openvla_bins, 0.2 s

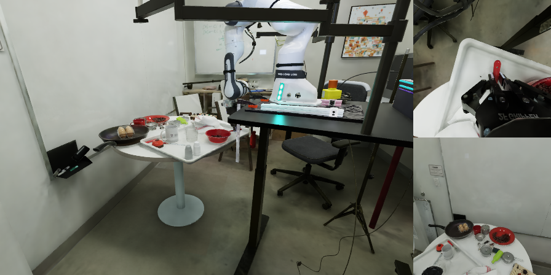R 195 -55 1365, 21 94 28, -37 34 -87, 16. Camera 473, -1 -94 -35

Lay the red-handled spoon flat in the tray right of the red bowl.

128 128 128 128 128 128 0
